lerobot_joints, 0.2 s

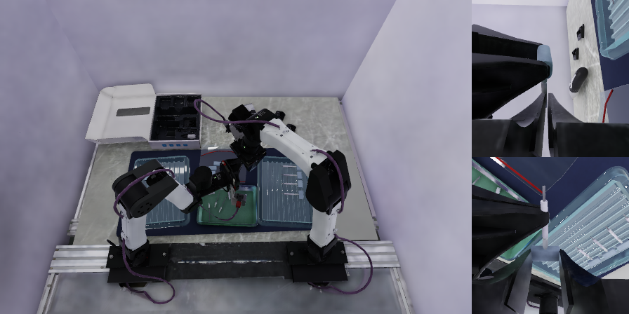R joints 37 108 97 -69 0 0, 283 -81 148, 14 11 -98, 62 -79 0, 31. L joints -50 110 32 74 14 89, 304 -51 138, 45 -89 -6, -5 4 -100, 4. Camera -177 2 965, 52 -3 -86, -2 -100 3
{"right_j1.pos": 37.4, "right_j2.pos": 108.2, "right_j3.pos": 96.6, "right_j4.pos": -68.6, "right_j5.pos": -0.2, "right_j6.pos": 0.0, "right_grip.pos": 36, "left_j1.pos": -50.0, "left_j2.pos": 109.9, "left_j3.pos": 32.3, "left_j4.pos": 73.9, "left_j5.pos": 14.4, "left_j6.pos": 89.3, "left_grip.pos": 5}

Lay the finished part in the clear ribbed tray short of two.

{"right_j1.pos": 37.3, "right_j2.pos": 107.6, "right_j3.pos": 95.7, "right_j4.pos": -67.5, "right_j5.pos": -0.4, "right_j6.pos": 0.1, "right_grip.pos": 0, "left_j1.pos": -49.5, "left_j2.pos": 109.8, "left_j3.pos": 32.3, "left_j4.pos": 73.5, "left_j5.pos": 16.0, "left_j6.pos": 88.9, "left_grip.pos": 0}
